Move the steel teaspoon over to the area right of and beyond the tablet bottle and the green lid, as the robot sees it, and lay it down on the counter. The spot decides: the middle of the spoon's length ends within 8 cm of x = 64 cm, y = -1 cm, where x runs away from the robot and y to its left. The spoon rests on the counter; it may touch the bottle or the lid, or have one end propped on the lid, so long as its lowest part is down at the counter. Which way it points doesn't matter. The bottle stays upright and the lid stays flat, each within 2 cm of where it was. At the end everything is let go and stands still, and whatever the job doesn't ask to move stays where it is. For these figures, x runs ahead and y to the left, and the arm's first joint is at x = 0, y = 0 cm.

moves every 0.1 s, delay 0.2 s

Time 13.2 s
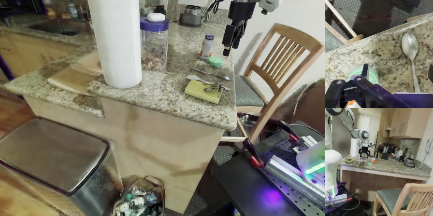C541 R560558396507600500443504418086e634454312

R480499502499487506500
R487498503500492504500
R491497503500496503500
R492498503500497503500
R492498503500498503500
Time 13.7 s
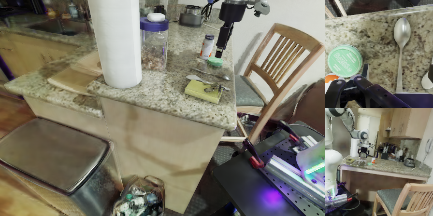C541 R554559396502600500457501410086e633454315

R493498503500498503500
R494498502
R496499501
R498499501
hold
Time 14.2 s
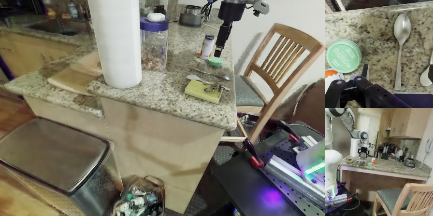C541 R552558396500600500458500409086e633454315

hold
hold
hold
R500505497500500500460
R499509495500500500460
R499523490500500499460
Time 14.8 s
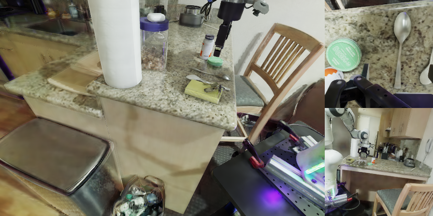C541 R552558396500600500459500409084e632454316

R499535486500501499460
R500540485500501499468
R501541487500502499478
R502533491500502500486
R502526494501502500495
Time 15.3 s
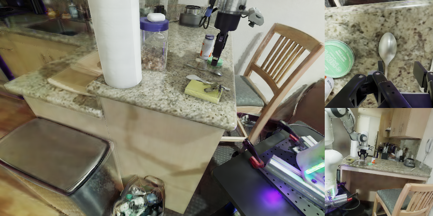C541 R551568393500600499460499408039e630455317

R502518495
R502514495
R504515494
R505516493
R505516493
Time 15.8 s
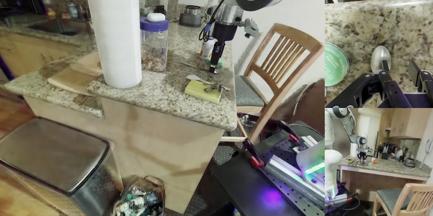C541 R550573394498600500460500408034e629455319

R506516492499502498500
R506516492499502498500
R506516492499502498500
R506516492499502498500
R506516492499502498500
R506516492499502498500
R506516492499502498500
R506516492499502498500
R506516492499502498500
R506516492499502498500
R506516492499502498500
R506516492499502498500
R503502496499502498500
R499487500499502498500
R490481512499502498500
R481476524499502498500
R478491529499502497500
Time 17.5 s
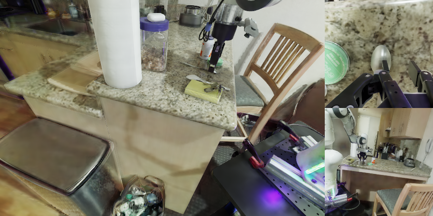C541 R549571395498600501460500408034e628455321

R479509531499502497500
R488523524498501496500
R495529517499501496500
R500524512500501496500
R502517508
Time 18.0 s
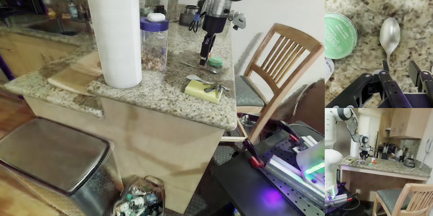C541 R541572402498600499460498408034e623456327

R503509506
R504505505
R504501504
R504500504
R504500504
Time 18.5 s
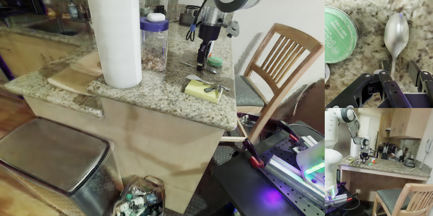C541 R540577403499600498460498408034e619458331

R504500504
R504500504
R504500503
R502500501
hold
hold
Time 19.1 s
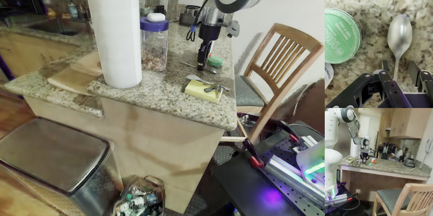C541 R541577404500600500460500409034e619458331

hold
hold
hold
hold
R501501500500500501466
R501501500500500501466
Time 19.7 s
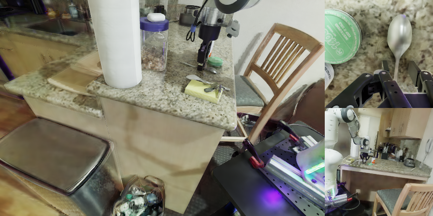C541 R541577404501600500459500409034e619458331

R501501500500500500469
R501501499499499500478
R500501498499499500487
R500501498499499500494
R500495498499499500495
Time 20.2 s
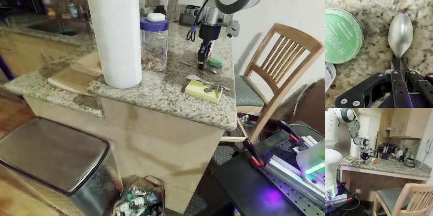C541 R541577405500600500459500409006e619458331

R500489498499499500495
R498475500
R496462503
R494459505
R494463505
R496475503
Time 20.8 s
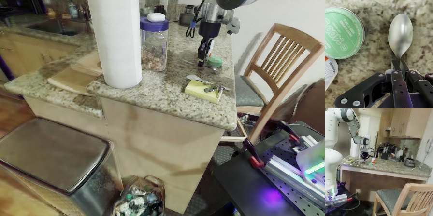C541 R540571406500600501459501409006e620458330

R499485501
R500491499
R501492499
R501492499
R500492499
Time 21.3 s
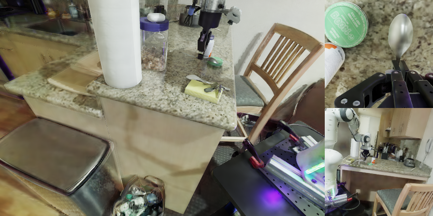C541 R539567407500600501459501409006e621457329

R500493499
R500495500
R500497500
hold
hold
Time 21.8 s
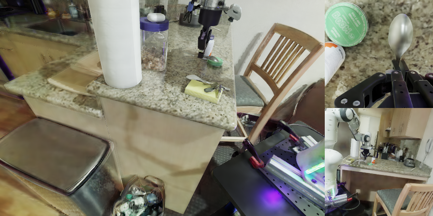C541 R539565407500600500460500408006e621457329

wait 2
R498499504
R494497508
R486493522500503500495
R477490535500507500495
R470494553500521500495
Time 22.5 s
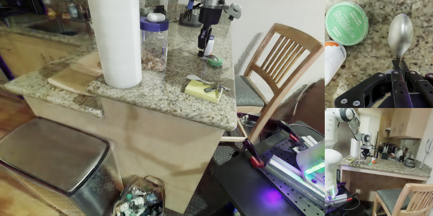C541 R539563408500600500459500409006e619458331

R465499565500534499495
R467506574499546498495
R470509579499552498495
R478511583500548497495
R485510584500541497495
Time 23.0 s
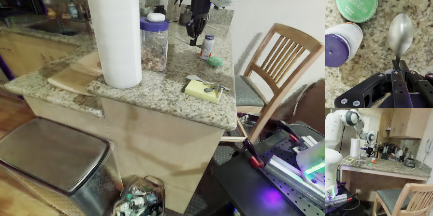C541 R530559428498600499428498431006e612464343

R497509582500527497495
R507508580500516498495
R523507572500509498495
R535506564500505499495
R549507544
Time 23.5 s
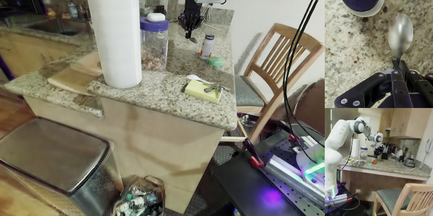C541 R532560455499600499409499459006e605475358

R557507525
R555516502
R550525483
R535531476
R524534474
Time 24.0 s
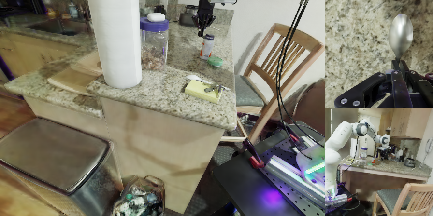C541 R553564467500600498408499460006e609477364

R514530479
R508525484
R505519490
R503514494
R501510496
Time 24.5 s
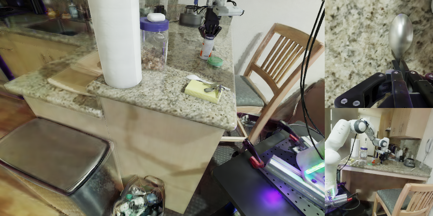C541 R559574461501600497408500460006e612473361

R500507497
R500505498
R500504498
R500503498
R500503498
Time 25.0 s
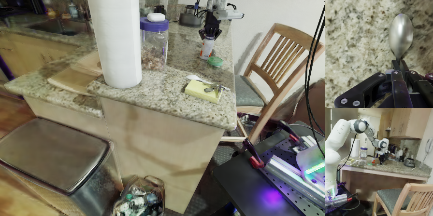C541 R559576461500600498408500460006e612473360

R500501498
hold
hold
hold
hold
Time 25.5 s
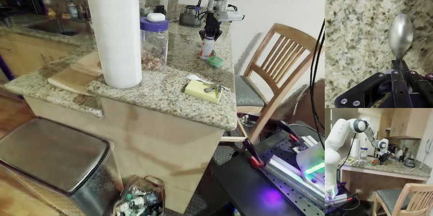C541 R560576460500600499408499460006e612472359

hold
hold
hold
hold
R500501501500501500531
R499501501500501500531
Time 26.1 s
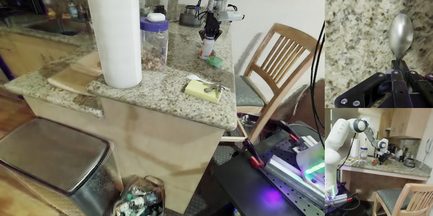C541 R559576460500600499408500460006e612472359

R499500501500501500529
R499500501500501500520
R499493501500501500512
R499485501
R499465501500501500540
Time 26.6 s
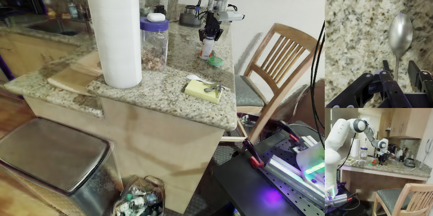C541 R559576460500600499408500460036e613471358

R500447499500501499540
R501435497499501499540
R502431496499501499539
R503445496498501498531
R504461496498501498522
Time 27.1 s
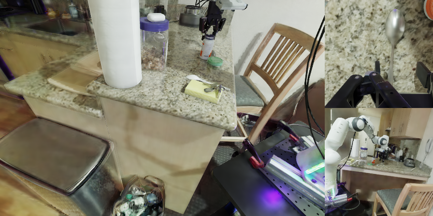C541 R558560461498600501408499460064e614469356

R503480497498501498514
R503493498498501498506
R503499498498501498500
R503500498498501498500
R503500498498501498500
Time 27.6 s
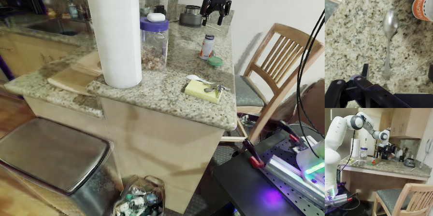C541 R558550461498600502408499460086e615467354

R503500498498501498500
R503500499
R502499501
R501500502
R501501503
R501501503
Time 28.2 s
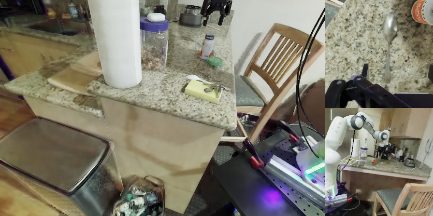C541 R559550459499600500408499461086e615468354

R501501502
hold
hold
hold
hold
